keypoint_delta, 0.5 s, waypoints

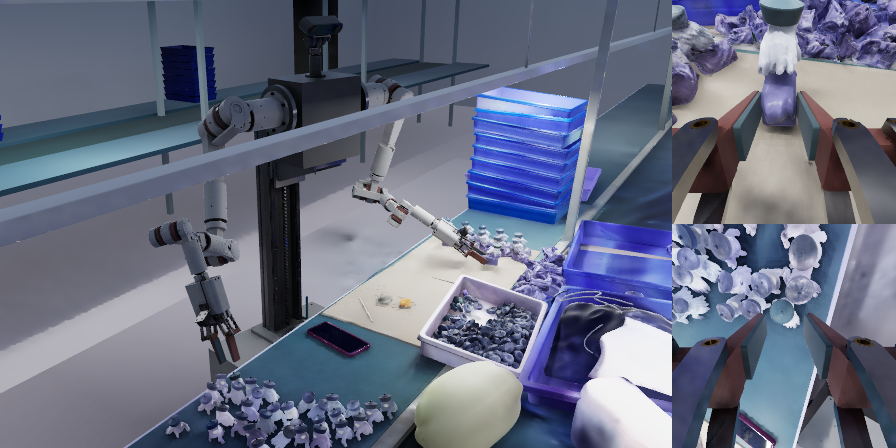R -253 812 1320, 30 92 -25, -84 38 39, 34. L 497 855 2010, 82 51 -27, -33 2 -95, 30. Base. Camera 892, 0 34 94, 100 0 0

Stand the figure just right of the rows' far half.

R500500500496502502504498498 L499508499510498527491499470 B500500500
